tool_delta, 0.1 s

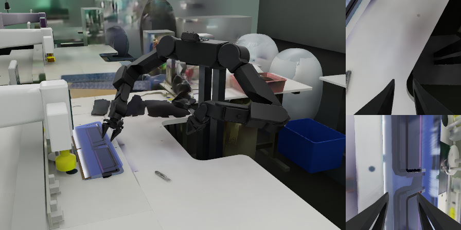R -351 754 1705, -36 77 -52, -78 -56 -29, 47. L 85 661 1572, -46 84 28, 65 11 75, 30. Base. Camera 794, 0 34 94, 100 0 0

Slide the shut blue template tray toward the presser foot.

R500504503500500500501 L500500500 B500500500
